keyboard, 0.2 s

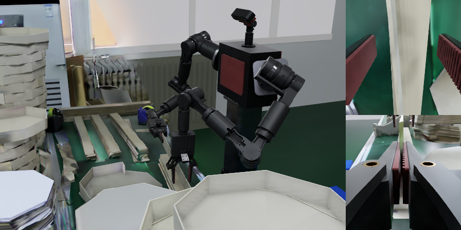R -49 803 1827, 23 7 -97, -97 1 -23, 2. L 36 818 1447, -2 100 7, -97 0 -23, 62. Camera 920, 0 34 94, 100 0 0

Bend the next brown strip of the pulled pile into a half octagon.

R> x2 L> x41
